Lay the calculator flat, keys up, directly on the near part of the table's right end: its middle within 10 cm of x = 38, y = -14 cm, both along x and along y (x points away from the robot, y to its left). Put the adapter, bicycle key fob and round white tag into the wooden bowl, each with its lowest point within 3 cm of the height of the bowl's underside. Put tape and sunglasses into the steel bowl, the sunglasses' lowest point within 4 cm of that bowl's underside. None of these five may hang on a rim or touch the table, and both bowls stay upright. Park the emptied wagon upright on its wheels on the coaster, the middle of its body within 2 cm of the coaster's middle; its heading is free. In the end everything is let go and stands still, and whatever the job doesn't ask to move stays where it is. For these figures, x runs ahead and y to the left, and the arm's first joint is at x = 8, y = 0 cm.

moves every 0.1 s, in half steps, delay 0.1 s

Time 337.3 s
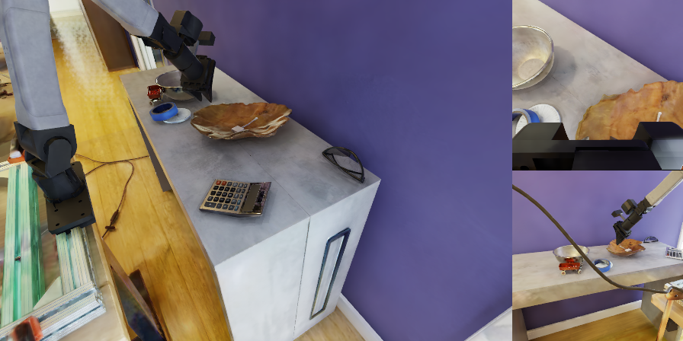C540 R457584444524572565595498467032

R414476508498488501500
R431476505498492501500
R429478504497494502500
R429476504497494502500
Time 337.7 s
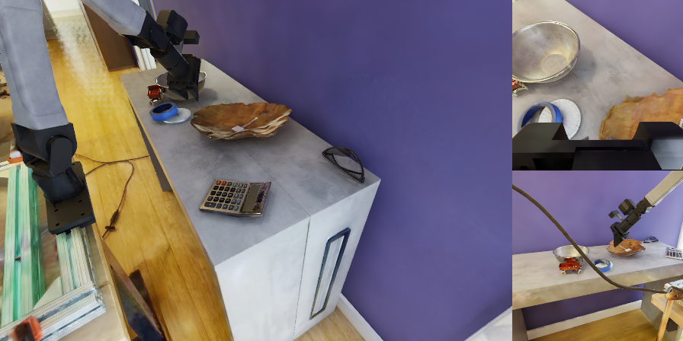C540 R447584447518573566597498476032

R423476503497494502500
R433478500497496502500
R444478495496498500500
R457480493496500500500
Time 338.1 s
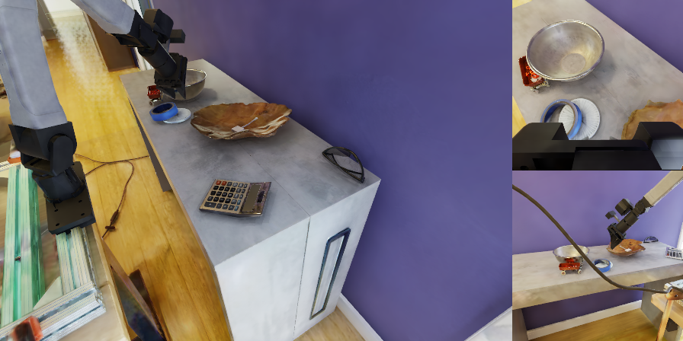C540 R436584450512573567599499484032

R457480493
R458478492496500500500
R464478491
R473478490496502500500
